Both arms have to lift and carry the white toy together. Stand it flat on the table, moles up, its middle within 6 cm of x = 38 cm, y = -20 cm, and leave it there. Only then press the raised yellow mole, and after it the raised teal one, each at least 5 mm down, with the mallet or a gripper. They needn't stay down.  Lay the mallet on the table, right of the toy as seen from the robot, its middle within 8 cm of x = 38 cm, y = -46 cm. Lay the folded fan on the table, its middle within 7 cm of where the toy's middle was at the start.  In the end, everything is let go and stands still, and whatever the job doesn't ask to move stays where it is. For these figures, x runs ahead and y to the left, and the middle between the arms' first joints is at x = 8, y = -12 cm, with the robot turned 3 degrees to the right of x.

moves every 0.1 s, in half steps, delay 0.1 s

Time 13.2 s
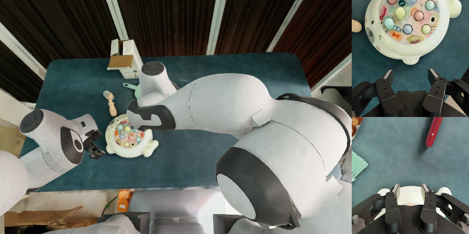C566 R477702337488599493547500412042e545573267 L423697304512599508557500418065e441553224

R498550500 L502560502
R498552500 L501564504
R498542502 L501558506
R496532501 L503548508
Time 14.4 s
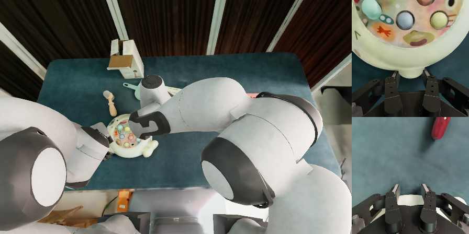C566 R474716336488599493547500412042e541580273 L425717306511599508557500418038e444559253

L502498502500500500467
R488498492 L507494505500500500467
R480496487 L513492508500500498467
R480486487 L513482508
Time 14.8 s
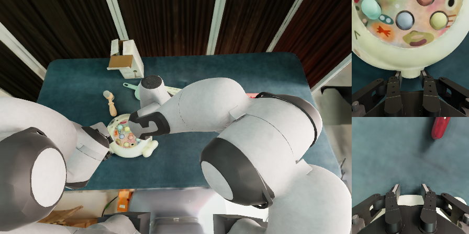C566 R474716335488599494546500411042e541579272 L425717306510599507557500418033e444559252

R482474489 L516472512
R486454488 L518452511
R486444486 L518440509
R485452482 L515448508
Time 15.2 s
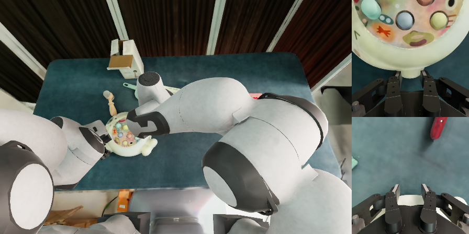C566 R474710336489599494546500411042e541577270 L425711306510599507558500418033e443556245

R483466483 L515462508
R483490485 L515482508
R484496487 L516490510
R481498485 L513494508
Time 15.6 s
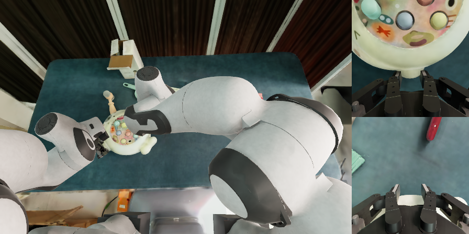C566 R474705336489599494546500411042e543574267 L425705306511599507558499418033e440554236

R481498485 L514494510
R481498485 L514494510
R481498485 L514494510
R481498485 L514494510
R481498485 L514494510
R497498480 L527492506
R510498476499500504500 L541492503502504500490
R535496468499502504500 L562490498
R547496464499504504500 L574490496502506500490
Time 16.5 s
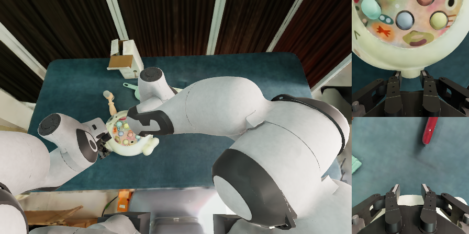C566 R478705334489599494545500411042e545572266 L429705305511599507557500418033e441554234

R550496461499504504500 L578492493502506500490
R549496464499504504500 L576492495502506500490
R546496462498504502500 L576492493502506498490
R549494464500502502500 L578490493502506498490
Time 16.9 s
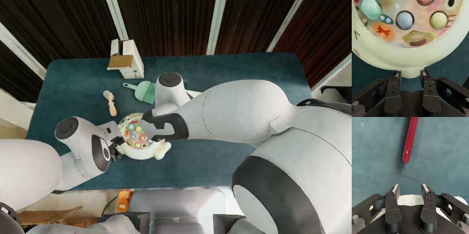C566 R492705329489599494542499409042e551567261 L442705302511599507554500416033e443553231

R547496464501502504500 L576490493502506500490
R549498464501504504500 L578490493502506500490
R547496464501504504500 L578490495502506500490
R547494466500504502500 L576490495502506498490
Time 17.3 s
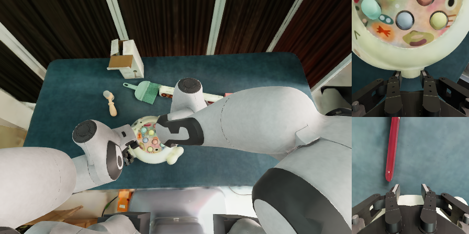C566 R506704324488599495538500408042e556562255 L455705298511599506551499414033e445553228

R547496466 L578490495502506498490
R547498466498502502500 L578490495502506500490
R547498466499504504500 L578488495504506499490
R549496466500504502500 L580488495504506499490
